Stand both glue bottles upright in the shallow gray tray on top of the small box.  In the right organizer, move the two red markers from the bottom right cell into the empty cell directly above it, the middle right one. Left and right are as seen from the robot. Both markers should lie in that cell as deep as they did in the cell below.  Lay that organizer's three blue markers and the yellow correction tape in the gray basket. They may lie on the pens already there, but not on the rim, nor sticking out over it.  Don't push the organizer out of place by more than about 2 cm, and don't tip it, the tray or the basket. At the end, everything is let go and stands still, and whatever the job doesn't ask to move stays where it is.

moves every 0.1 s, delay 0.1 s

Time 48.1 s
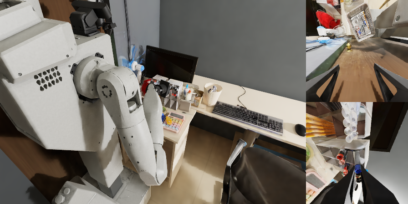C538 R528657489553541575525409532015e495680349 L424588512502600498451499413089e391474428

R483486467501500499490
R486489472501500499490
R486489472502500499490
R485488470502500500490e481492468
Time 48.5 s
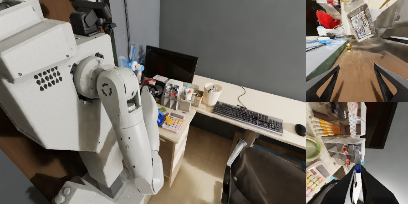C538 R521651478553538576524408530015e490678338 L424588512502600498451499413089e391474428

R485489471502500501490e478492470
R480497474504498508490
R475503475505496514490
R472509477504495518490
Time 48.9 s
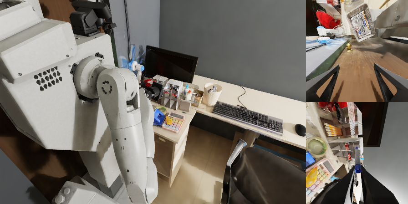C538 R514648468547538580531408525015e482674327 L424588512502600498451499413089e391474428

R471511480503495518490
R473511484502496518490
R474511487502496519490
R473512491501496519490
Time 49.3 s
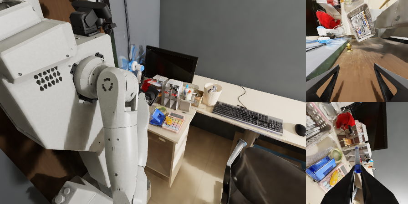C538 R503652462529544585553419524015e471670317 L424588512502600498451499413089e391474428

R474513493500497519490
R473514498500497519490
R472515502499497519490
R472518507497497518490
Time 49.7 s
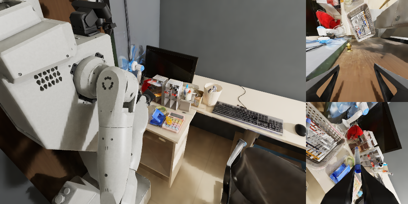C538 R492657461513549586571435527015e461669316 L424588512502600498451499413089e391474428

R472520512496497519490
R474520517496498517490
R478518521497499515490
R483514517497499512490
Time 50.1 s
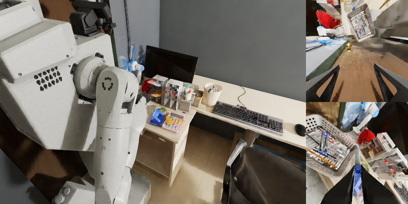C538 R481665467496556583583455534015e455671322 L424588512502600498451499413089e391474428

R485518516497500510490
R484522517496500510490
R485520515497499509490
R494511509498500504490e503504507 Le500500500
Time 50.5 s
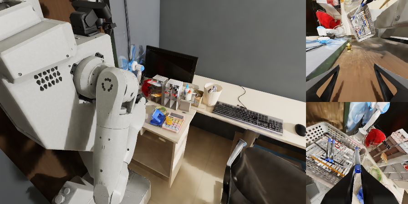C538 R474674473487559580588469537015e451674329 L424588512502600498451499413089e391474428

R497512505499500502490
R499508502e510501498 Le500500500
R497513503
R498510502e509501498 Le500500500
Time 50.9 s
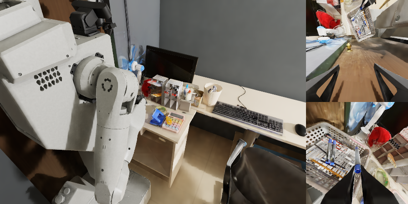C538 R473677474487559580588471536015e452675330 L424588512502600498451499413089e391474428

R498511503499500501490
R498507501e510501499 Le500500500
R500505502
R499509501
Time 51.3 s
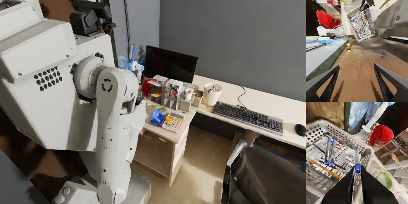C538 R473680475486559580589472537015e454675330 L424588512502600498451499413089e391474428

R500511501
R499510501
R499508501
R499508501
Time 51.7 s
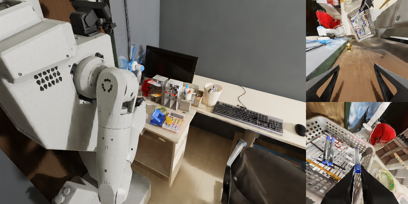C538 R473683476486559579588471537015e455675330 L424588512502600498451499413089e391474428

R499508501
R499508501
R499505500
R499502499
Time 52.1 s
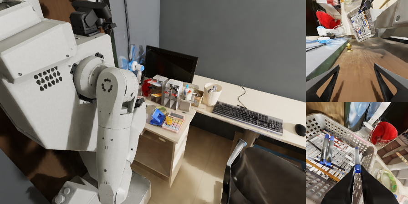C538 R473686477486559579588471537015e455675330 L424588512502600498451499413089e391474428

hold
hold
hold
hold
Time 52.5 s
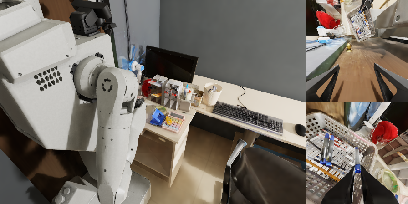C538 R473686476486559579588471537015e454675330 L424588512502600498451499413089e391474428

hold
R500500500500500501540
R500500500500500500540
R499500500500500500534
R500501500499500500513
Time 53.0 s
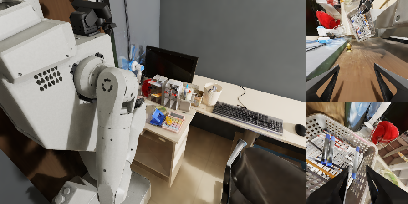C538 R472686477486559579589472537053e454675330 L424588512502600498451499413089e391474428

hold
hold
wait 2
R502488495
R504476490
